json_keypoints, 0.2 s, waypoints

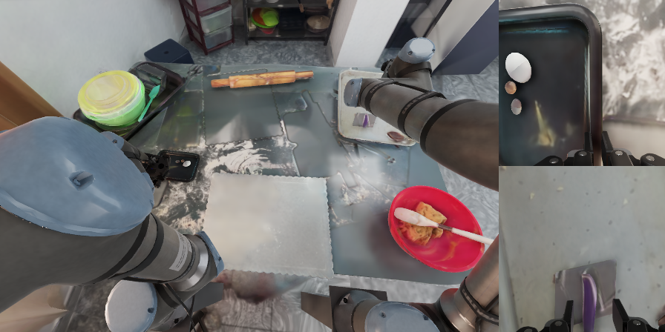R 726 -404 85, 24 -10 -97, -31 -95 2, 39. L 388 407 28, 17 -2 -99, -98 5 -17, 12. Camera 70 4 773, 47 9 -88, 9 -99 -5
{"right": {"points": [697.9, -392.2, 201.3, 735.7, -375.6, 84.8, 717.2, -432.0, 85.8]}, "left": {"points": [368.0, 408.6, 146.7, 372.4, 407.5, 25.8, 403.7, 405.9, 31.1]}}

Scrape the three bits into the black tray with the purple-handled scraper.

{"right": {"points": [697.8, -392.2, 201.1, 735.6, -375.7, 84.6, 717.2, -431.8, 85.7]}, "left": {"points": [368.8, 408.6, 147.0, 363.4, 409.1, 24.3, 414.5, 406.3, 33.1]}}
